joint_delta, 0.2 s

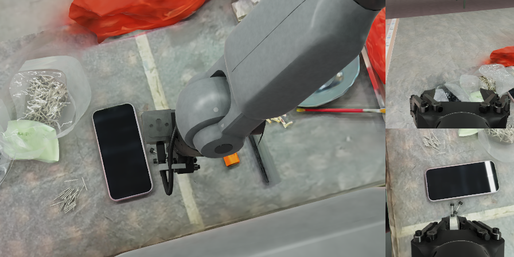R joints 37 73 -117 117 96 -22 17, 274 -25 42, 2 21 -98, 99 -13 -1, 16. L joints 117 -70 -71 -136 -24 34 31, 291 331 220, 77 -21 -60, -25 -97 2, 89. Camera 110 -20 1092, 19 -5 -98, -26 -97 0

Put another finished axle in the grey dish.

R481521516477513494505500
